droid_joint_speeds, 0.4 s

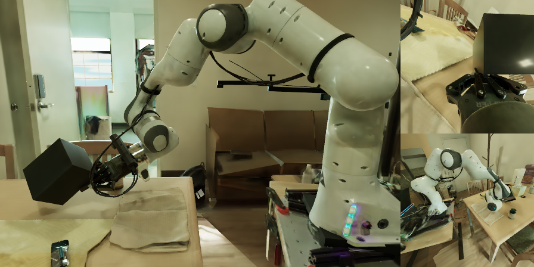R joints -18 54 -1 -96 108 126 -2, 738 -101 77, 73 55 -40, 67 -52 53, 3. Camera 249 616 434, 15 -96 -22, -99 -16 2

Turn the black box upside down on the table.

[-0.08, 0.13, 0.08, 0.05, -0.04, -0.13, 0.89, 1.00]
